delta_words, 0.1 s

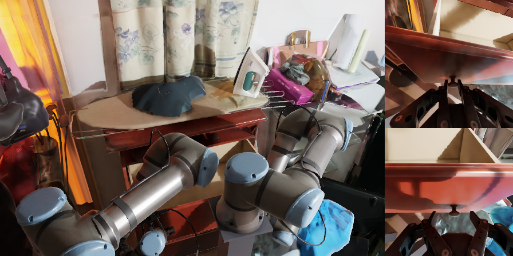R 338 1125 889, -21 77 61, 95 1 32, 87. L -134 1100 728, -3 76 64, 92 -23 31, 29. Camera 817, 0 61 80, 100 0 0

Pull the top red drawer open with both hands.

R right 1 up 1 away 1 tipaway 0 open 1 L left 3 up 2 tipaway 0 close 29
